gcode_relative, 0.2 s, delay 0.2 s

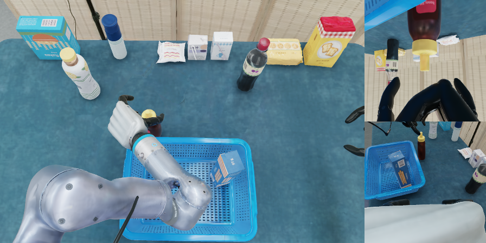R 410 -351 305, 19 76 -62, 97 -24 0, 53, tips -14 89 124, -27 132 142, -29 79 90, -40 82 72, -55 80 61. L 500 96 195, 77 -44 -46, 50 87 0, 85, tips 20 78 134, 33 149 139, 32 78 86, 43 81 68, 57 78 58. Camera 214 4 832, 37 0 -93, 4 -100 2

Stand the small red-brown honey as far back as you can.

T1 G91 G1 X0.0 Y0.0 Z0.0 A0.0 B0.0 C0.0 S57.2
T2 G91 G1 X-0.3 Y-0.4 Z-20.3 A0.0 B0.2 C-0.1 S73.8
